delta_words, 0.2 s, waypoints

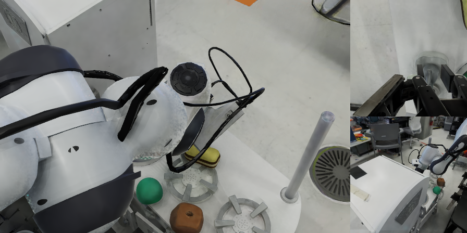R 39 951 612, 4 94 35, -73 27 -63, 30. Camera 1017, 0 84 54, 100 0 0

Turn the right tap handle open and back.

R right 7 down 9 away 9 tipnear 1 ccw 8 tipright 3 open 1
